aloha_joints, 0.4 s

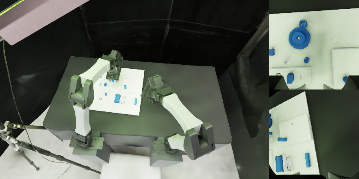R joints 26 72 53 -35 2 46, 263 -93 115, 53 23 -82, -23 -89 -40, 60. L joints -18 116 97 -53 -6 -10, 401 133 77, 32 1 -95, -11 -99 -5, 36. Camera -170 -43 932, 52 3 -86, 6 -100 1
[-0.307, 2.018, 1.688, -0.934, -0.102, -0.173, 0.49, 0.450, 1.263, 0.919, -0.617, 0.027, 0.796, 0.81]

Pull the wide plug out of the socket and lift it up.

[-0.173, 1.933, 1.620, -0.915, -0.034, -0.076, 0.49, 0.207, 1.210, 0.911, -0.555, -0.366, 0.512, 0.80]
